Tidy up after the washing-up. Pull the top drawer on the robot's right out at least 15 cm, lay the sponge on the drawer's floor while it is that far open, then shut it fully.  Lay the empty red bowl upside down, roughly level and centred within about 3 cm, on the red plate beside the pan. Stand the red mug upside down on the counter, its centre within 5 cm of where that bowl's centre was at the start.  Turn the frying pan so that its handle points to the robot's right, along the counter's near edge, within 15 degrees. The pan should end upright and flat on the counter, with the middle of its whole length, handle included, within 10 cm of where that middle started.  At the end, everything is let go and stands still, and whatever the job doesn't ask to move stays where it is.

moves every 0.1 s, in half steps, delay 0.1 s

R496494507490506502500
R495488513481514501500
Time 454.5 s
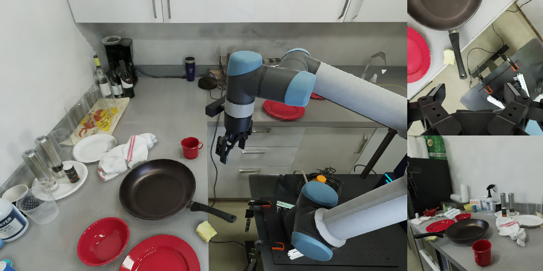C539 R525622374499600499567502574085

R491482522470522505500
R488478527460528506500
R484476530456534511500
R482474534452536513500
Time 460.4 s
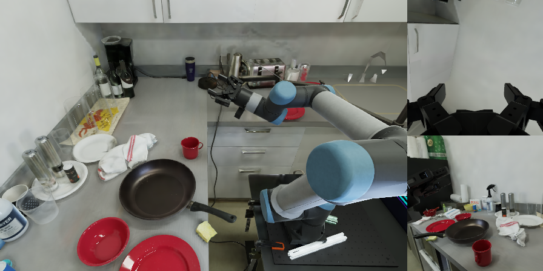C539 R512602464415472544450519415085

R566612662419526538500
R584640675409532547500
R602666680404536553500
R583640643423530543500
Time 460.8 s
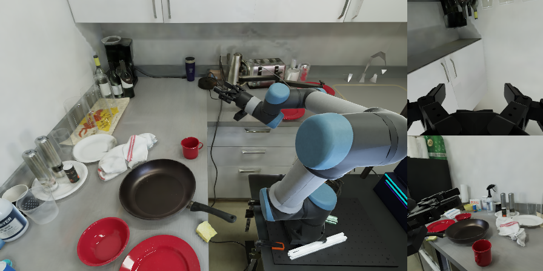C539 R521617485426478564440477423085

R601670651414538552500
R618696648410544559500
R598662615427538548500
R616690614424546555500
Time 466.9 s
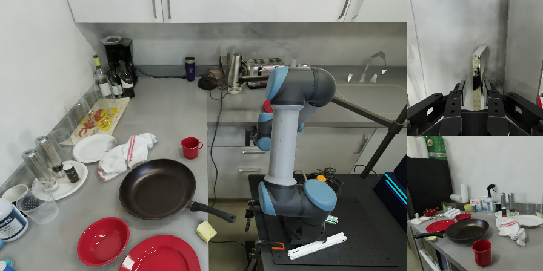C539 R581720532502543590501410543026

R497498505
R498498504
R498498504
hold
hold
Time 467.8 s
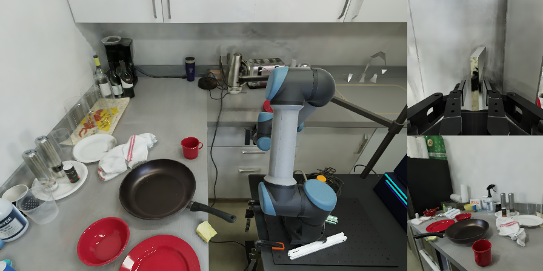C539 R581720533501543590501410543013

R501500498500500500487
R500498496500500500489
R500498496500500500489
R500498496500500500489
R500498496
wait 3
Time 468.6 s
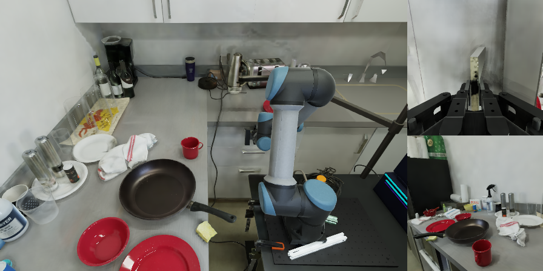C539 R581719533501543590501410543011

R501498494
R501498489
R500500478
R502500467
R501500460
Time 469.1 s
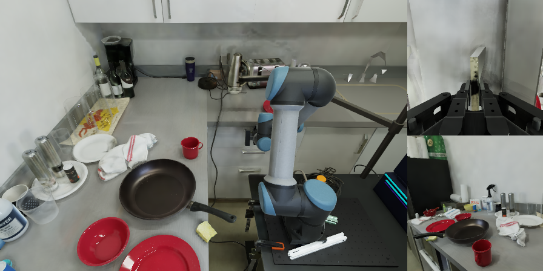C539 R581719531501543590501410543011

R500498462
R501498460
R500500457
R501500455
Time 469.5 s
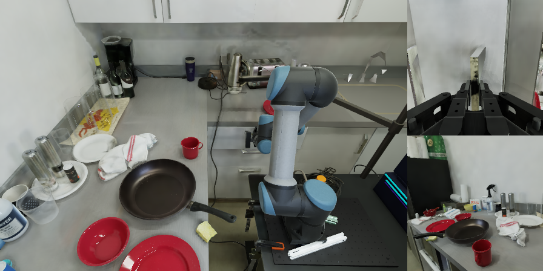C539 R581719526502543590501410543011

R500500453
R501500451
R499500450
R499500450
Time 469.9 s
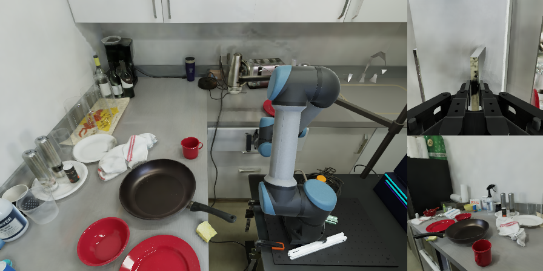C539 R581719520502543590501410543011

R500498457
R500498457
R500500457
R501500455
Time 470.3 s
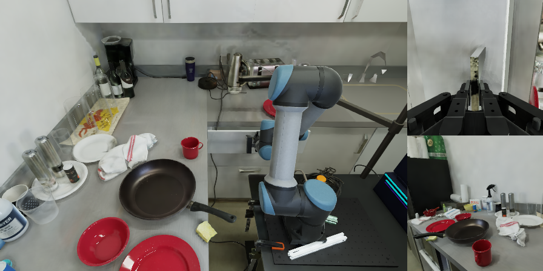C539 R581719515502543590501410543011

R500500453
R500500453
R501500451
R499498450
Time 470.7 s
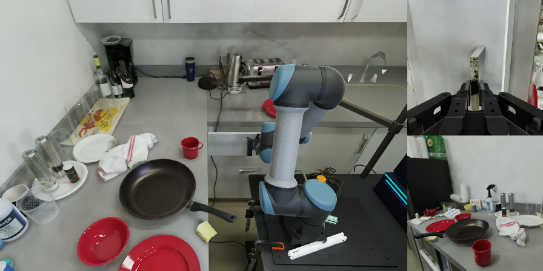C539 R581719509502543590500410543011

R500498457
R500500457
R500500457
R501500455
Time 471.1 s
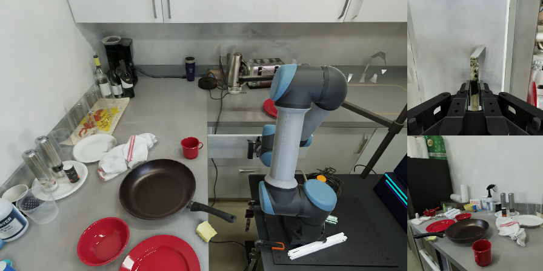C539 R581719504502543590501410543011

R500500453
R500500453
R501500451
R499500450
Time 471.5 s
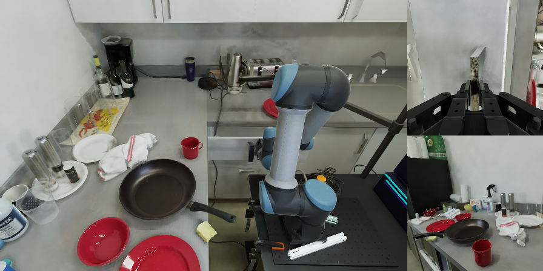C539 R581719498502543590500410543011

R499500459
R500500457
R500500457
R499500454
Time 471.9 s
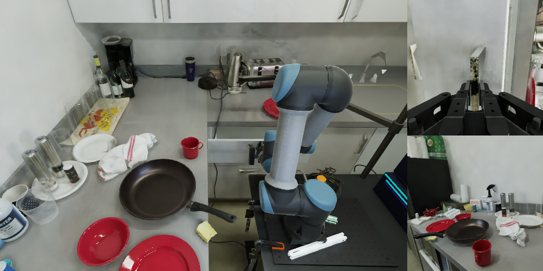C539 R581719493502543590500410543011

R500500453
R500500453
R501500455
R500498457
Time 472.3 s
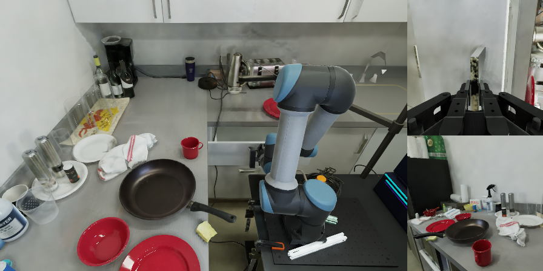C539 R581719488502543590500410543011

R500500457
R500500466
R500500475
R499498484500498500517
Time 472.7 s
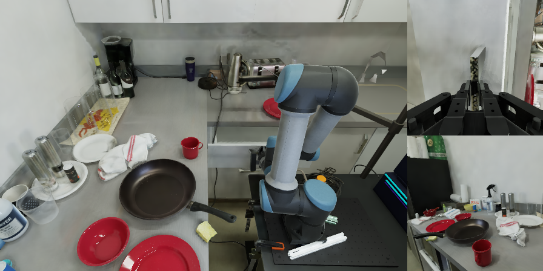C539 R581719483502543590500410543011

R500498491500498500517
R500498496500498500517
R499500497500500500517
R500500500500500500509
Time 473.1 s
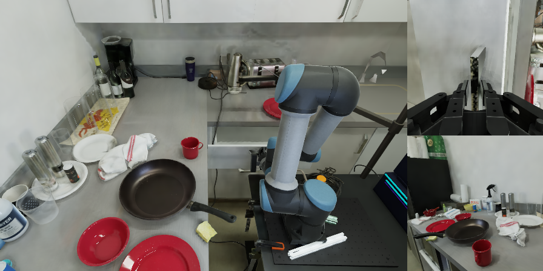C539 R581719482501543590500410543028

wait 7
R501482473
R499466445
R499428443
R499394450
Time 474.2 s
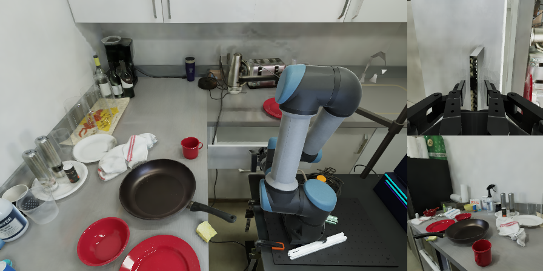C539 R581717478501543590500410543028

R498360465500500500523
R500334478500500500523
R480340456493492501540
R459352431485484503540
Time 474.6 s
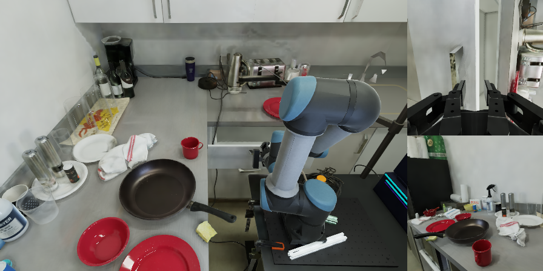C539 R581700474501543590500410543041

R439368405476476503540
R428382387471472503534
R420388377469470504521
R438416404476476503517
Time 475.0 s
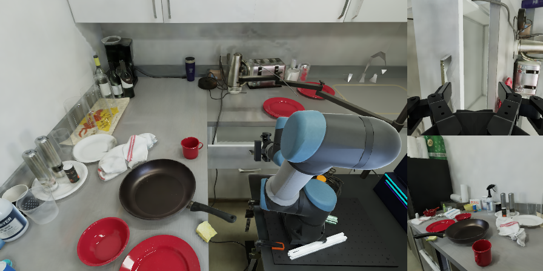C539 R574685463492552585497415552080

R437416401476476503505
R434416397473474504500
R427408389471472503500
R421400379469470504500
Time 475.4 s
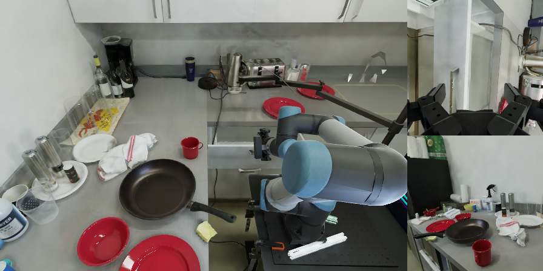C539 R566675451483561577492421561085

R417396375467468503500
R436418403474474502500
R437418401474474502500
R436416398473474504500
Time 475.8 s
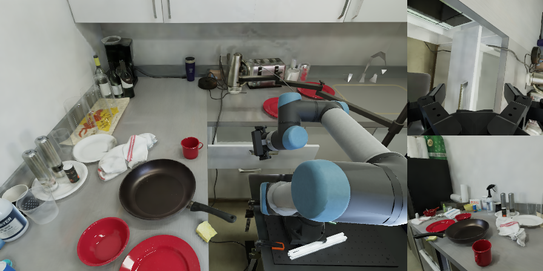C539 R557664438473570566485429569085

R430408388470472505500
R423400380469470504500
R439422405476476503500
R459446433483484502500
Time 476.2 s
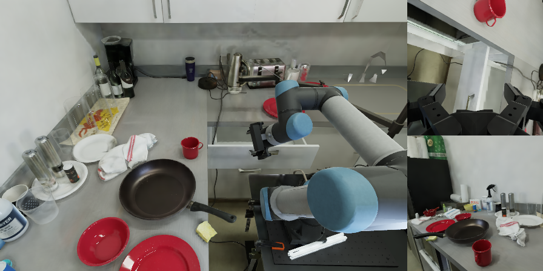C539 R549653425465576554478437575085

R478468461490490502500
R490484481496496500500
R495492493
R497496496
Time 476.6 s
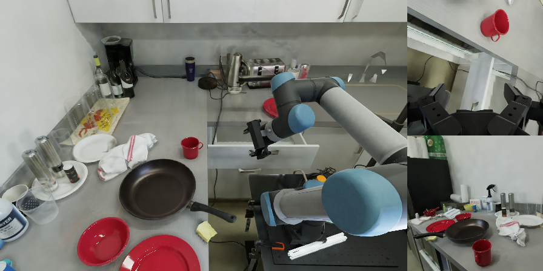C539 R546649420463578550476440576085

hold
hold
hold
hold
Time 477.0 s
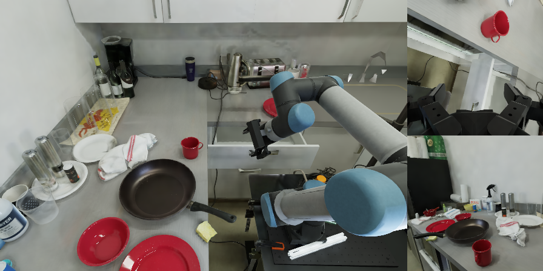C539 R546649420463579549475440576085

hold
R497502501497498501500
R488504493494494499500
R473506483489490499500
R454508471481484497500
R437512457473478495500
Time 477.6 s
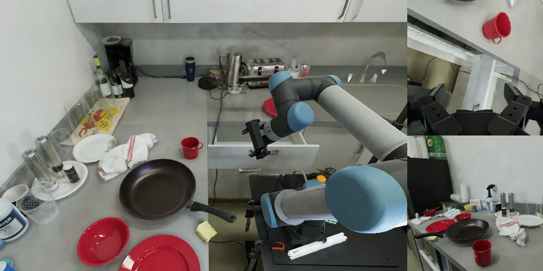C539 R544649419462580546473443577085

R418518441468472492500
R402526424464466488500
R389534403460462481500
R381544383461458475500
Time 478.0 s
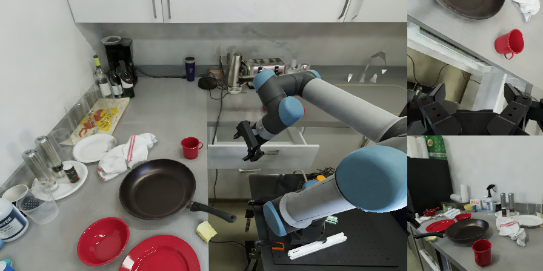C539 R534652412460587530462455580085

R376554362462456469500
R377564343466454462500
R382574325472454458500
R393580312478454457500
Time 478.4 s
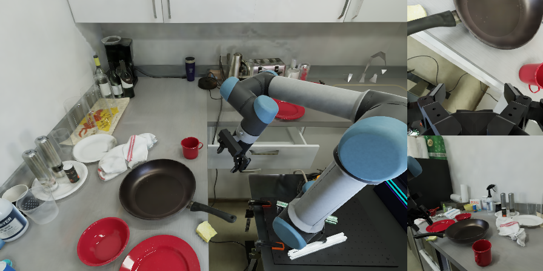C539 R519658395469595509442474577085

R409586305482456457500
R425586304488458458500
R442584314494462460500
R460576332498466465500
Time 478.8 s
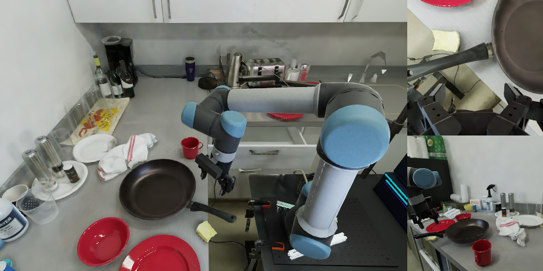C539 R508668373485599497426491567085

R473564359501472473500
R485548395501480480500
R493532431502486488500
R496518460501492494500
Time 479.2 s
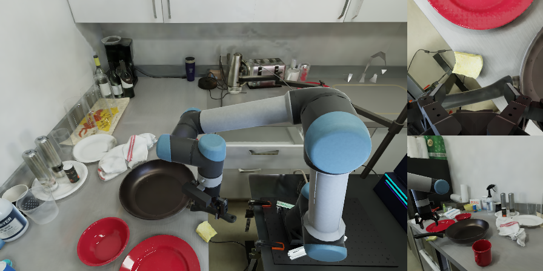C539 R504675357496600497419499558085

R500510479
R500504491
R500502496
hold
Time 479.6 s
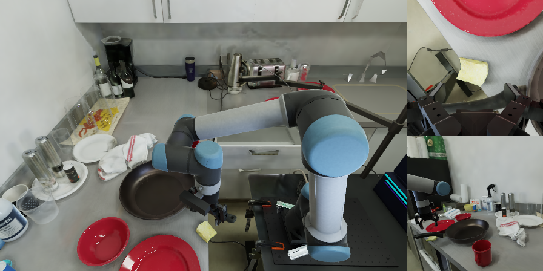C539 R504677354498600497417500556085

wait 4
R496528498
R494586490494500503500
R494642481490498506500
R498656478487498507500
R502626483490498506500
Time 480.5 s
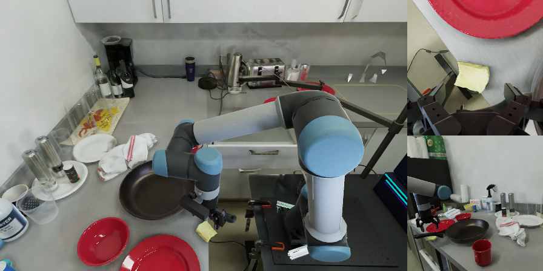C539 R503687353496600495417500556085

R504586488493498505500
R506548494
R504524497
R504512500
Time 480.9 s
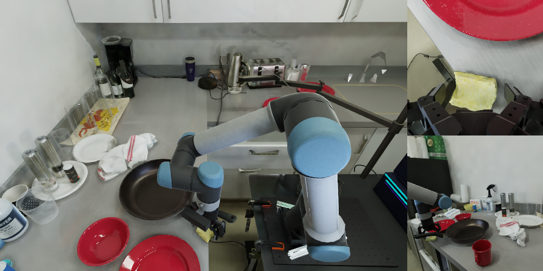C539 R503697351494599492417499555085

R504506500
R504504502
hold
hold
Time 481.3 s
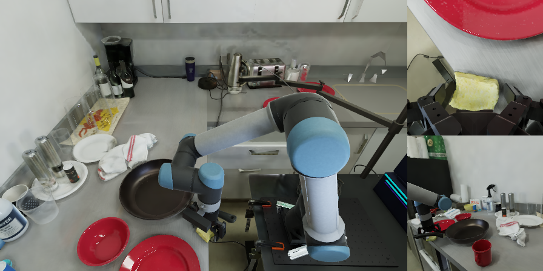C539 R504698351494599491417499555085

hold
hold
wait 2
R498498499501500498460
R498498499500500500460
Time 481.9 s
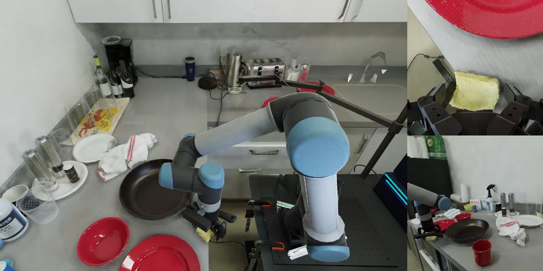C539 R504698352494599491417500555085

R498498499500500500460
hold
R498500499500500500460
R498500499500500500460
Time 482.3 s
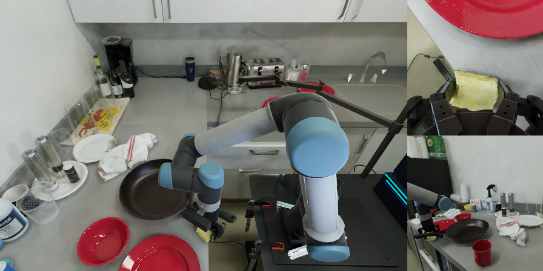C539 R504698352494599491417500555064

R500500500500500500460
R500500500500500500460
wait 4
R497480492
R494460486
R492416485
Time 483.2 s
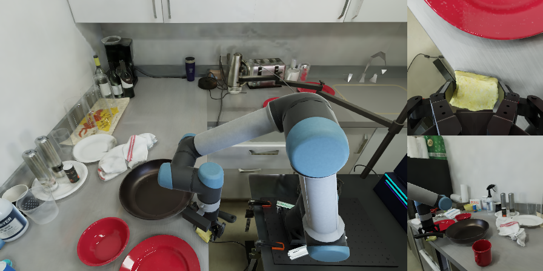C539 R504697351494599491417500555064

R492378485
R498358504502516501490
R506350523501530503490
R513350541503544504490
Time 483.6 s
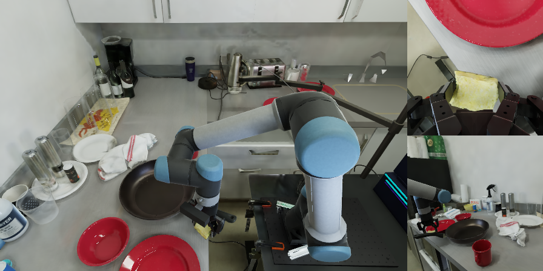C539 R503684350494599492418500558064

R518352552503552504490
R519354558503556504490
R520354560503558504490
R521356563502560505490
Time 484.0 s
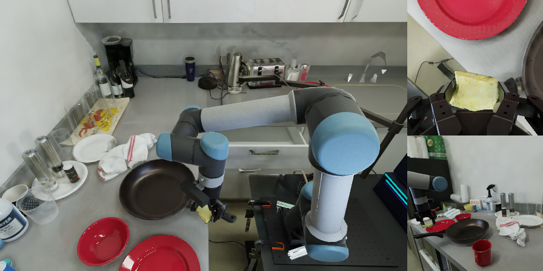C539 R504668355492599494430499572064

R521356563502562505490
R517390550502548505490
R512422533503532504490
R508454520501518503490
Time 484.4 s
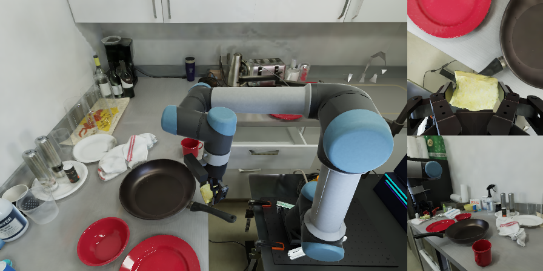C539 R507651363489599497451497587064

R505476512502510501490
R503486506
R502492505
R501494503
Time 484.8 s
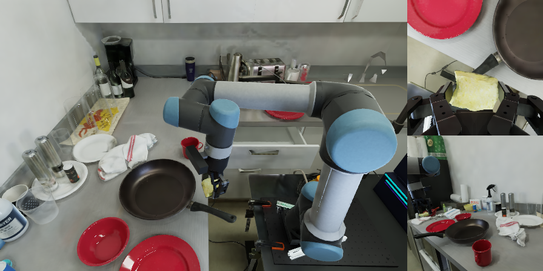C539 R507649364489599498454497589064

hold
hold
hold
hold
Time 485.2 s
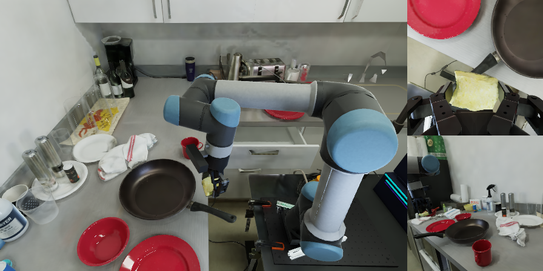C539 R507648364488599498455496589064

hold
R495506509500502500490
R483516536499514502490
R470530579501534503490
R456550635502556505490
R447570694502580505490
R451590752503600508490
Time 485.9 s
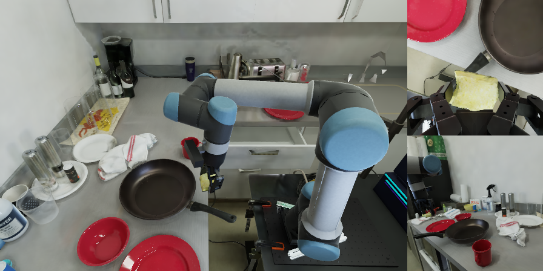C539 R503651375486599501469495595064

R465576712502584505490
R483590751503596508490
R509602787503610511490
R514584736503590508490
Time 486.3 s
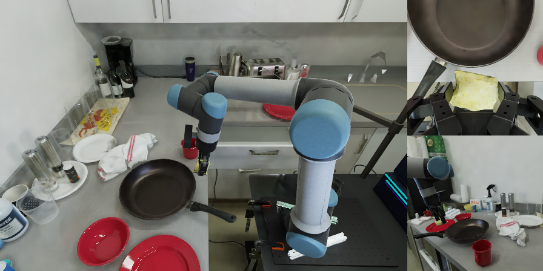C539 R499661404484598508509494599064

R544598777503604511490
R542576703501578507490
R574592745503594508490
R563572685502572505490
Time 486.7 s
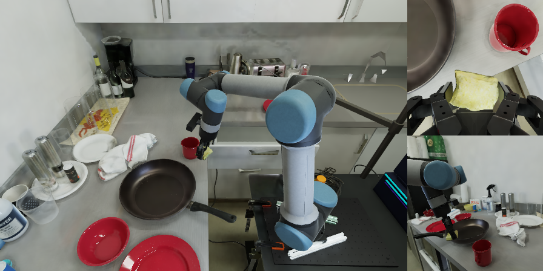C539 R503671434485598515546493588064

R601590728504590509490
R583570673503570506490
R621586711504588509490
R661598730505600512490
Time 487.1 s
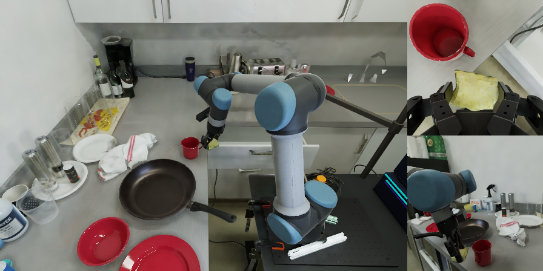C539 R513679458487597522573494568064

R639582686504582509490
R667590694506590510490
R680590681506588510490
R645572637505568507490
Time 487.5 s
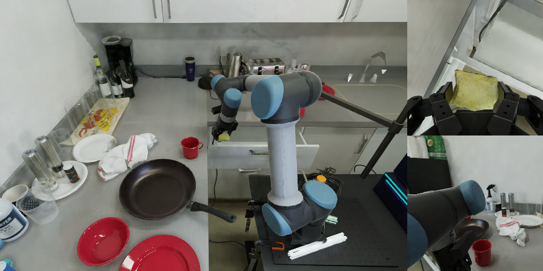C539 R531689483493596528593497536064

R651572625505568507490
R636564601503558506490
R615554579503548506490
R581540552503534504490
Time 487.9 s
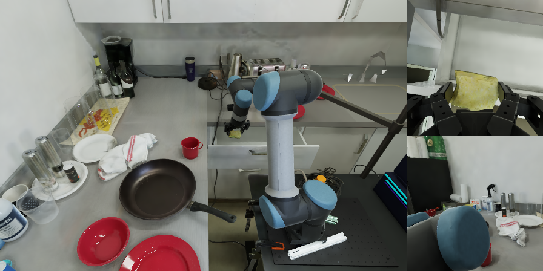C539 R546696497497595532599499512064

R549528531501520503490
R527518514500510500490
R513514505
R506510501
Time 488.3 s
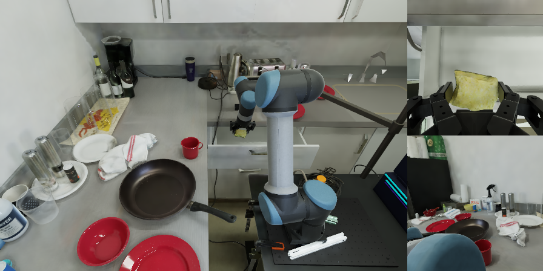C539 R554699502499594533600500501064

R504510497
R502508496
R501506498
R501504498
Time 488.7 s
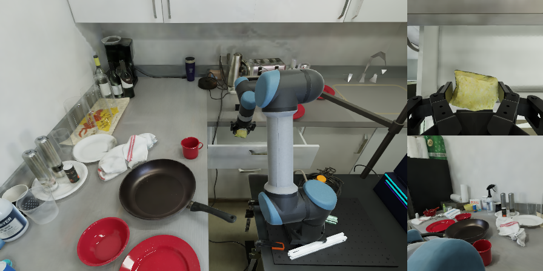C539 R555700502500594533600500501064

hold
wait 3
R498522512
R497582539
R495662570
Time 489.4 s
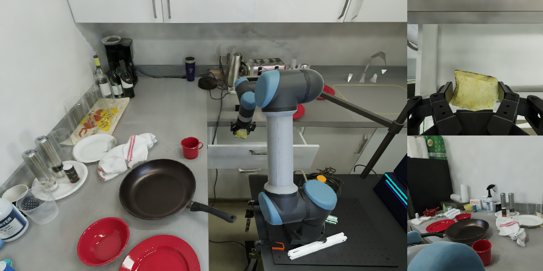C539 R555702503500595533600500501064

R496734588
R498702576
R499716570
R500680552
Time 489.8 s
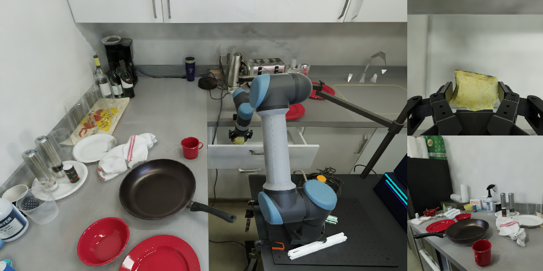C539 R555726512500595532600500501064

R501632537
R500586522
R500546513
R500522509
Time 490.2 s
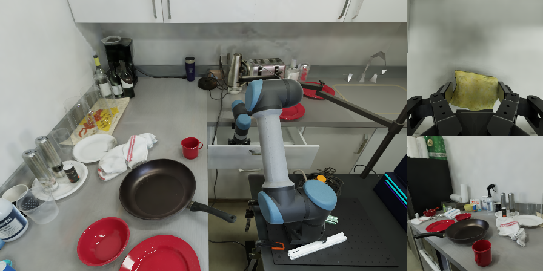C539 R555742515500595532600499501064

R499508506
R499502506
R498500504
hold
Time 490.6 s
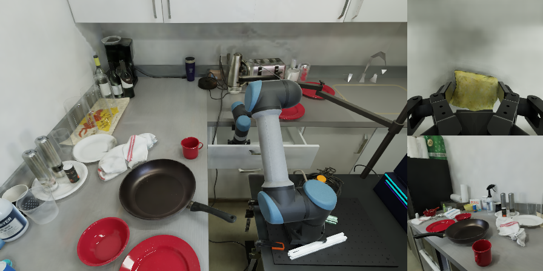C539 R555743516500595533600500501064

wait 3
R500508504
R499520506
R500526509
R500528509
